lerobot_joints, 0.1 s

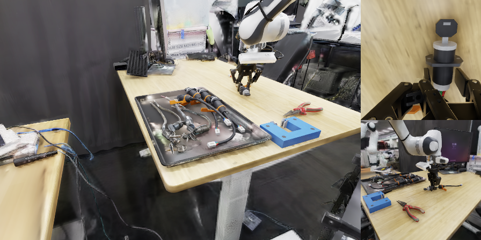R joints -27 46 8 -89 -9 138 23, 673 -259 22, 5 -5 -100, 65 76 0, 40. Camera 206 534 346, 66 -58 -48, -67 -74 -3
{"j1.pos": -27.1, "j2.pos": 45.9, "j3.pos": 7.5, "j4.pos": -89.3, "j5.pos": -9.1, "j6.pos": 138.4, "j7.pos": 23.1, "grip.pos": 45}

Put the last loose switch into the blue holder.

{"j1.pos": -27.2, "j2.pos": 46.0, "j3.pos": 7.6, "j4.pos": -89.2, "j5.pos": -9.1, "j6.pos": 138.3, "j7.pos": 23.0, "grip.pos": 41}
